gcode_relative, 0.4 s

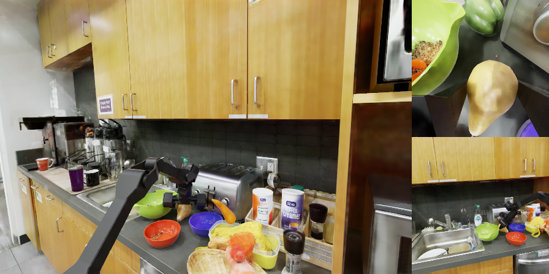R 549 219 57, 40 45 -80, 67 -74 -8, 63. Camera -81 -402 491, 79 61 -12, 61 -79 -2

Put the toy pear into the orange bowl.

G91 G1 X-57.7 Y-13.8 Z33.7 A0.1 B0.0 C0.9 S58.4
